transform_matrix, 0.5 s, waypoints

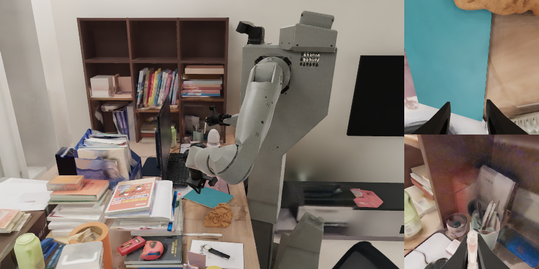R 540 -503 206, 88 -42 -23, -43 -90 1, 9. L 284 221 90, -5 -32 -95, 15 93 -32, 36. Camera -221 1412 849, 36 -87 -34, -92 -38 0
right matrix: 0.214 -0.428 0.878 0.540 -0.093 -0.904 -0.418 -0.503 0.972 0.008 -0.233 0.206; gripper: 0.009
left matrix: -0.987 0.154 -0.054 0.284 0.163 0.933 -0.320 0.221 0.001 -0.325 -0.946 0.090; gripper: 0.036

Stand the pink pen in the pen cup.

right matrix: 0.153 -0.606 0.781 0.595 -0.127 -0.796 -0.592 -0.579 0.980 -0.008 -0.199 0.204; gripper: 0.000
left gripper: 0.038
